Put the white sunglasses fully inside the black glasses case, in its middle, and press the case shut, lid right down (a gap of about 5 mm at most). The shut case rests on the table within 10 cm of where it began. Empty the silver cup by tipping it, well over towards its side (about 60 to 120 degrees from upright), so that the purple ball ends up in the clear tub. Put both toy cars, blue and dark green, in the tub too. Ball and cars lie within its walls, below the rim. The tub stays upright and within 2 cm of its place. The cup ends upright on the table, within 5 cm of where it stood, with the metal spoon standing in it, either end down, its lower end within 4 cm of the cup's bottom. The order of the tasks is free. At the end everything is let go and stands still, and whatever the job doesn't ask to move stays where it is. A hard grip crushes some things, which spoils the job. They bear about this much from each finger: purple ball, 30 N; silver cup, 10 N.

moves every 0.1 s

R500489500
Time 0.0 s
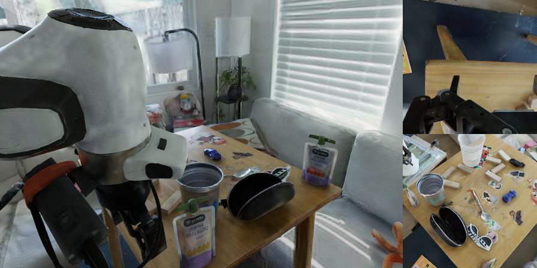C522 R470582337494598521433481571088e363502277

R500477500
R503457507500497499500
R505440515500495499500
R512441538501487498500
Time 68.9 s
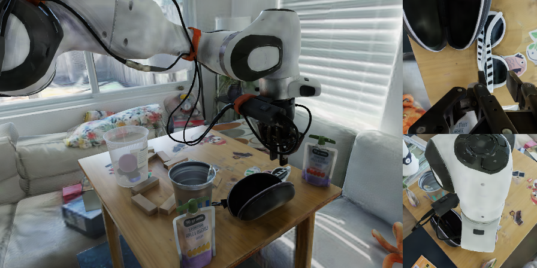C522 R548582402509600504453501588032e434506347

R500521501
R500518501
R499514501
R500513501
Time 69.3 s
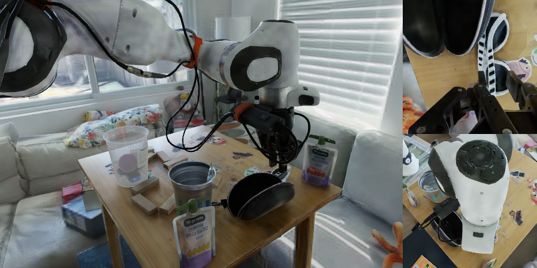C522 R548587402509600504453501588032e434507348

R500512501
R500513501
R500514500
R500512500
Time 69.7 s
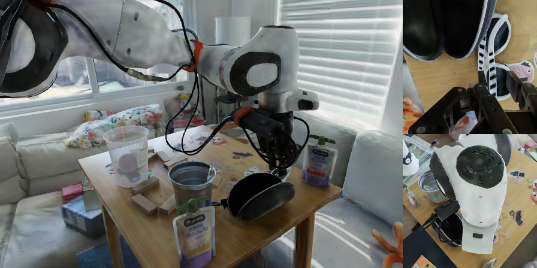C522 R548590402509600504453501588032e434507348

R500509500
R500506501
R500504501
R499503501
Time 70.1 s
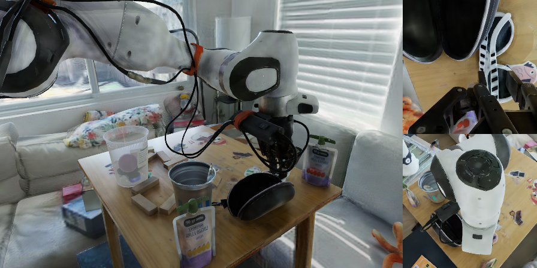C522 R549592402510599505453501588032e434507348

R498501500
R497499500
R496497500501500500470
R497497500501500500470
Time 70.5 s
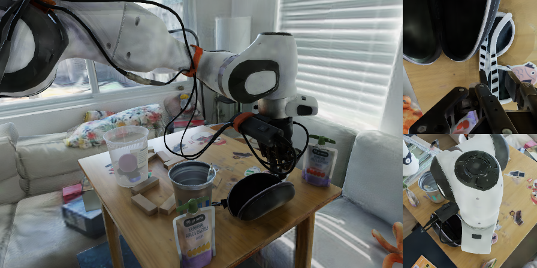C522 R549592402511599505452500588025e434507348

R497497500500500500473
R498499500500500500482
R499500500500500500488
R500501500499500500488
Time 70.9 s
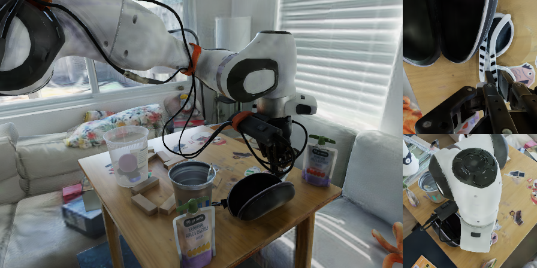C522 R548591402510599506452500588015e433506347

R501501500499500500487
hold
hold
R502500499
R502500499
R502500499
R502500499
R502500499
R502500499
R502500499
R502500499
R502500499
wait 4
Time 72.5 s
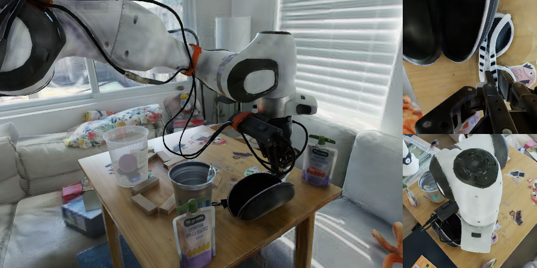C522 R548591402511599506452500588015e434506347

hold
hold
hold
R495497507
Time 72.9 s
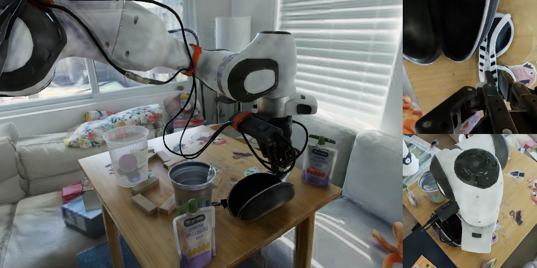C522 R548591402511599505452501588015e434507348

R491494515
R489483520
R488473521
R490460511
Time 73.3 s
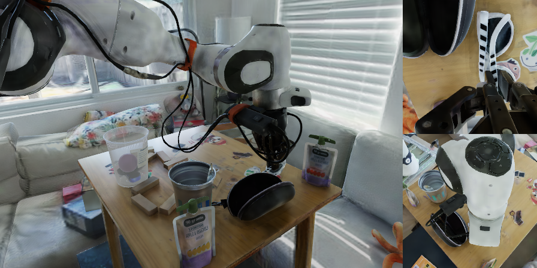C522 R546587407511599505451501587015e432506348

R491449499500502499490
R484449472498506497490
R476451450495509496490
R467463436495510495490
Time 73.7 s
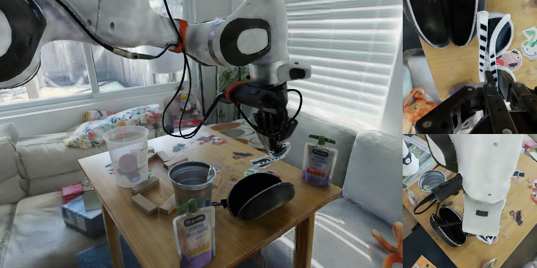C522 R546572399516599498457509590015e429502344

R458474431495510496490
R457487442498508498490
R460496455500506499490
R469502476502503500490
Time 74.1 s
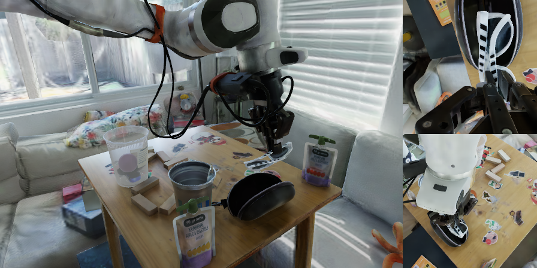C522 R539564381519598489466517592015e421494331

R477506491503501500490
R484508501504500500490
R489508504503499499490
R492507505503499499490
